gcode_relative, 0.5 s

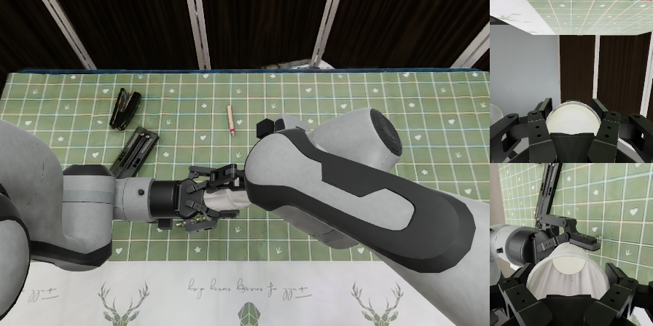R 369 7 213, -3 64 -77, 3 -77 -64, 85. L 367 5 176, 5 -100 0, 100 5 0, 48. Camera 163 -37 871, 38 3 -93, 5 -100 -1

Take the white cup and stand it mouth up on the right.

T1 G91 G1 X-0.3 Y-0.2 Z0.4 A-0.1 B-0.1 C0.0 S67.0
T2 G91 G1 X-0.1 Y0.3 Z0.0 A0.0 B0.0 C0.0 S48.0
